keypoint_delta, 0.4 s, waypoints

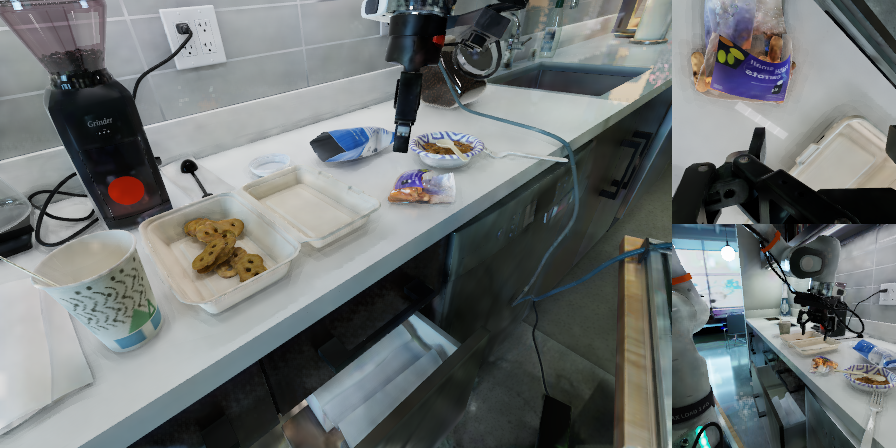R 85 192 483, -14 98 -15, -17 -17 -97, 83. Camera 303, -4 56 83, 100 8 0

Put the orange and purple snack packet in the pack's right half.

R538536515554486536513522535
